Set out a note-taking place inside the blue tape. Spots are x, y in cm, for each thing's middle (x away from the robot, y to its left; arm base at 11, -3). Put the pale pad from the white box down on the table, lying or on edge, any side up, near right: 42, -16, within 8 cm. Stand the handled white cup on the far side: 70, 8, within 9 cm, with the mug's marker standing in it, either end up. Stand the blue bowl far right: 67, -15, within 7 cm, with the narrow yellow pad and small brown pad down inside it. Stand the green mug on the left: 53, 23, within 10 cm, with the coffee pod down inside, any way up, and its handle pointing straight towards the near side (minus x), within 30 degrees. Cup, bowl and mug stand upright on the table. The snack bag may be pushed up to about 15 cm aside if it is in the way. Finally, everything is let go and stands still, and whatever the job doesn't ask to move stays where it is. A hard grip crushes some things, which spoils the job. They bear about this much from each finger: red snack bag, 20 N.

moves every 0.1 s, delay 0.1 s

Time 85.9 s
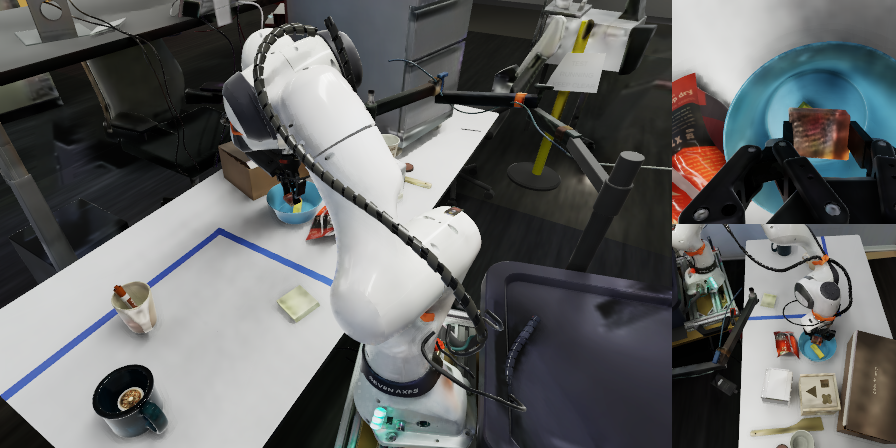C539 R464691503502600501438501578049e482563403

R491529503499498502490
R492520503499498503490
R493510503500498503490
R493504503500498504490
R494502502500498504490
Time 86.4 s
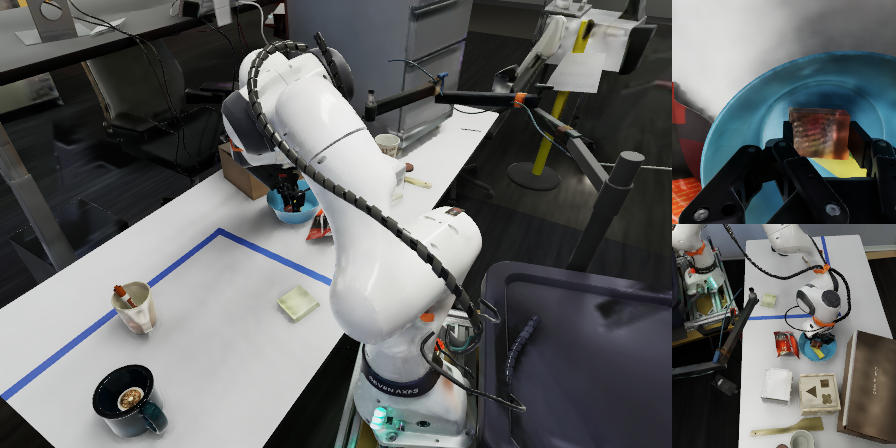C539 R463699504503600501437501578049e480569406

R494502501499498504490
R494502500499498503515
R494502500499498503515
R495502499499499502515
R497502499500499502509
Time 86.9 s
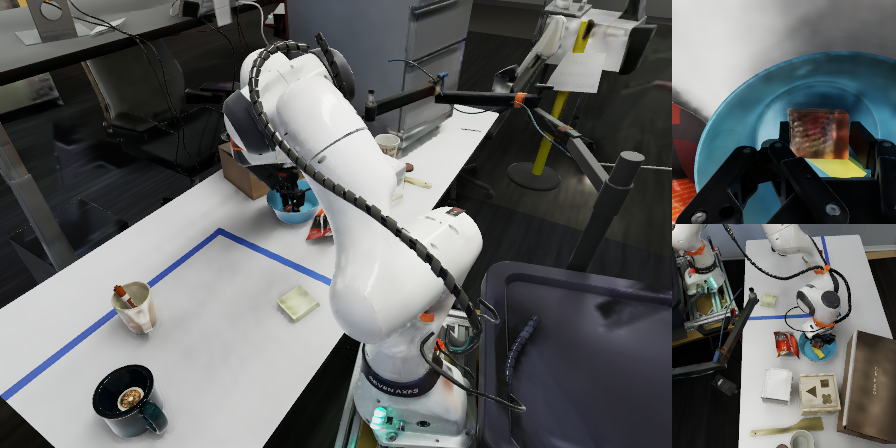C539 R462699504501600500436500577063e481569406

hold
hold
hold
hold
hold
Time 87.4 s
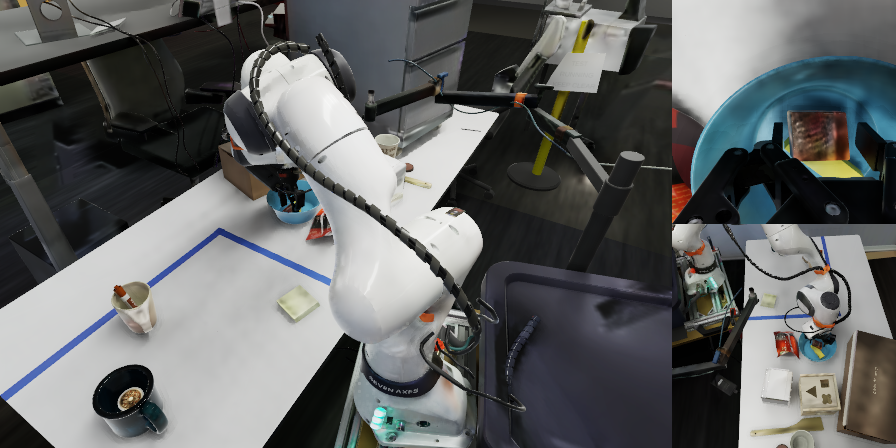C539 R462699504500600500436500577064e481569406

hold
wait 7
R500491499
R500483499
R499471499499499499500
R499462498499498499500
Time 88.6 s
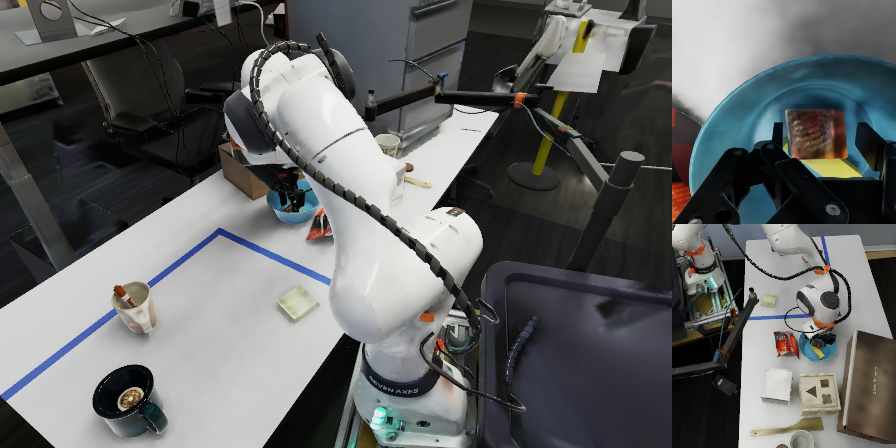C539 R461698505499600501436498577064e481568406

R493457495496485494466
R487457493493473489466
R478460492491460483469
R471464494491453479479
R468473498492448475489
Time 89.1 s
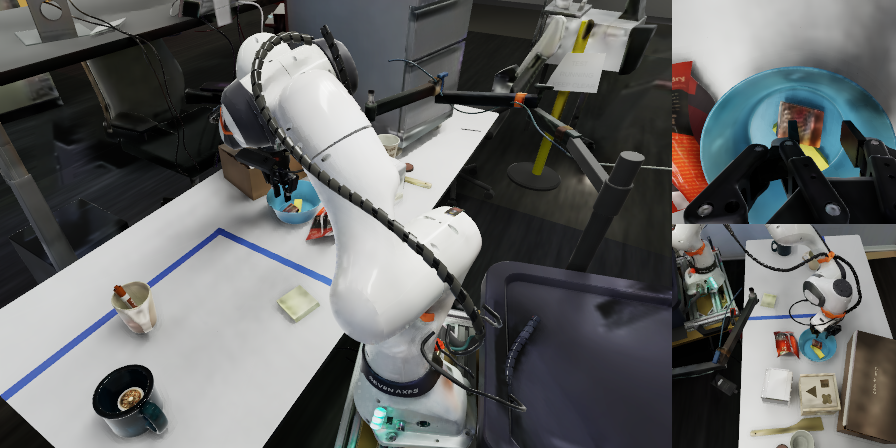C539 R455684503509599496415510551031e480566403

R467483502493446473500
R470495507495451472500
R473503510496456473500
R487515513498469478500
R500523515499479483500
